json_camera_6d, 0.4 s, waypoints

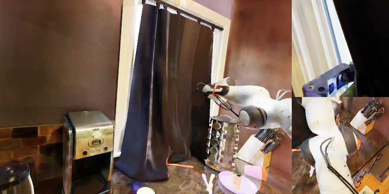R 548 -44 1270, -5 16 99, -94 -34 1, 0. Camera 538, 8 -99 -10
{"arm": {"position": [0.548, -0.044, 1.270], "rotation": [-0.335, 0.927, -0.169, -0.941, -0.338, 0.010], "gripper": 0.000}}

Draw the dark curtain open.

{"arm": {"position": [0.471, -0.049, 1.225], "rotation": [-0.262, 0.919, -0.296, -0.950, -0.299, -0.088], "gripper": 0.000}}
